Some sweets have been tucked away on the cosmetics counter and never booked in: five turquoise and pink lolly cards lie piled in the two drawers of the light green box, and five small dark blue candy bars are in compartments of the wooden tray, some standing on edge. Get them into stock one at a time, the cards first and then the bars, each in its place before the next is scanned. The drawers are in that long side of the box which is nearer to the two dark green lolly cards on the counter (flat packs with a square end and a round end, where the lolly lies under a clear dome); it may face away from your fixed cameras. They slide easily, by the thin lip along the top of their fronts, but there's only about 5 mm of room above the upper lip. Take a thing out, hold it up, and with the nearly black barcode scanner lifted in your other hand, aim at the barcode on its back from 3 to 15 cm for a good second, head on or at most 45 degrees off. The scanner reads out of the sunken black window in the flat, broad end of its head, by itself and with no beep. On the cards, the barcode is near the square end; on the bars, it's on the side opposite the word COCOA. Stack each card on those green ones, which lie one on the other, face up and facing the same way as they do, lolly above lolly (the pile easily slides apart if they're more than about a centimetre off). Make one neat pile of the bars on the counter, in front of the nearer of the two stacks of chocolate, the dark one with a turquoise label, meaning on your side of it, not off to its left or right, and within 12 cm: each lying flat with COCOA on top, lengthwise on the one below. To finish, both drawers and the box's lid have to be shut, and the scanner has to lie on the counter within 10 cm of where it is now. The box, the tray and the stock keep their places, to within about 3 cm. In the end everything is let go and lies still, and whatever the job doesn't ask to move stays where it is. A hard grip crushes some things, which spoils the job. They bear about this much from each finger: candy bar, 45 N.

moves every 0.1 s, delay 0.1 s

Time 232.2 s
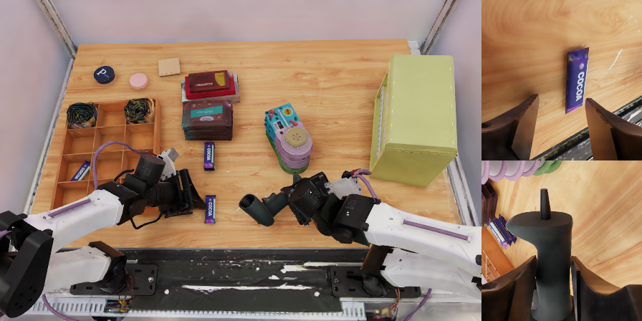C561 R522718346485570570543568441035 L466732343554577534581441504049

L510481508505500518500
L511484509505498521500
L507487511505495523500
L506487512505493523500
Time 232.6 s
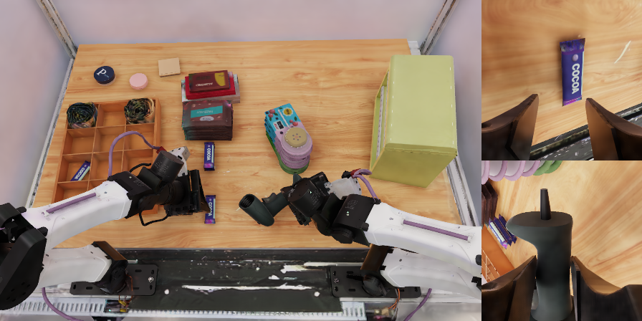C561 R522718346485570570543568441035 L469730342538586533592461497049

L506487512506492523500
L506487511506492523500
L506487511506492522500
L505486511506492520500
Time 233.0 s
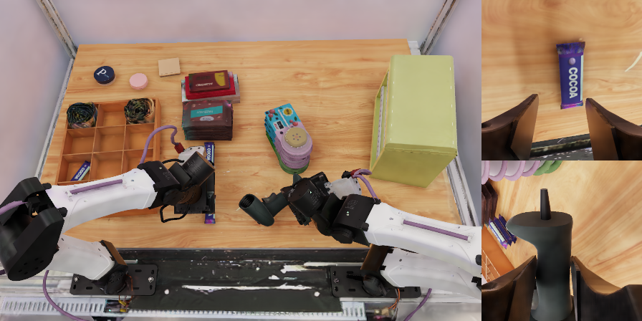C561 R522718346485570570543568441035 L471730342514592536599486496049

L502486510506492513500
L500486509505493506500
L499486508504494501500
L503486509504494498500
